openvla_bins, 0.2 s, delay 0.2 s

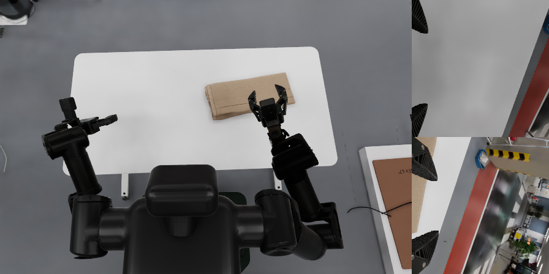R 221 -185 1132, -5 -80 60, 94 -24 -25, 75. L -404 -90 1276, 36 -36 86, 90 -9 -42, 94. Camera 1281, 1 -31 -95

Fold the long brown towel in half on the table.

133 128 128 128 125 128 203 128 128 128 128 128 128 255
